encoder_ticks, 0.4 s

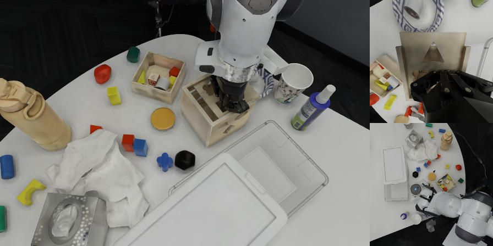R joints 10 41 -1 -118 1 159 63, 569 90 106, 1 0 -100, 83 56 0, 0. Camera 919 -13 704, -45 0 -89, -2 100 0
2165,2513,2034,709,2065,3861,2761,0

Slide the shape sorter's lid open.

2199,2494,2033,691,2068,3855,2792,0
